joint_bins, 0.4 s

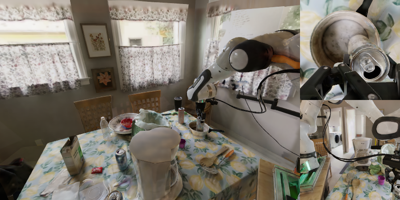R joints -20 37 -19 -103 9 139 -82, 506 -403 137, -7 -6 -100, -65 76 0, 57. Camera 228 477 663, 63 -69 -36, -75 -66 -7

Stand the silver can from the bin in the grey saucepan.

130 123 127 122 125 129 128 163
